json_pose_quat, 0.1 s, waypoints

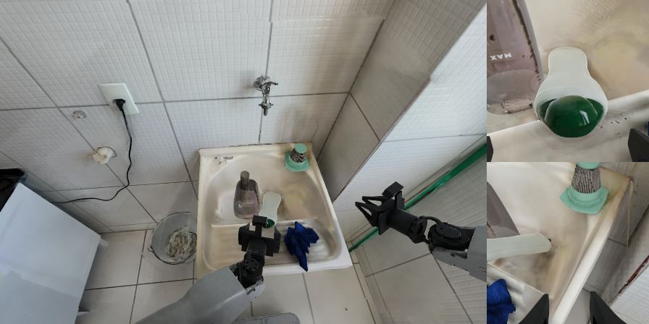R 429 -339 173, 77 39 -51, 46 -89 0, 28. L 427 -38 25, 78 -30 -54, -29 -95 10, 90. Base. Head -5 55. Camera 166 55 784, 59 -6 -81, -9 -100 1
{"right": {"position": [0.429, -0.339, 0.173], "rotation": [0.116, -0.844, -0.206, -0.482], "gripper": 0.028}, "left": {"position": [0.427, -0.038, 0.025], "rotation": [0.114, 0.872, -0.107, 0.464], "gripper": 0.090}, "base": [0.000, 0.000, 0.000], "head": [-0.085, 0.953]}

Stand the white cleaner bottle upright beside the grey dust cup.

{"right": {"position": [0.430, -0.339, 0.173], "rotation": [0.115, -0.843, -0.206, -0.483], "gripper": 0.030}, "left": {"position": [0.434, -0.037, 0.021], "rotation": [0.118, 0.872, -0.098, 0.465]}, "base": [0.000, 0.000, -0.001]}
